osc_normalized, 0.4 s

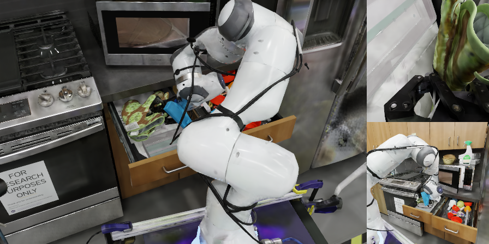R 601 68 -58, 33 69 -64, 30 57 77, 40. Camera -438 236 895, 70 -20 -68, -28 -96 0

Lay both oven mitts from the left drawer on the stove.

[-0.309, -0.031, 0.213, 0.047, -0.044, 0.018, 1.00]
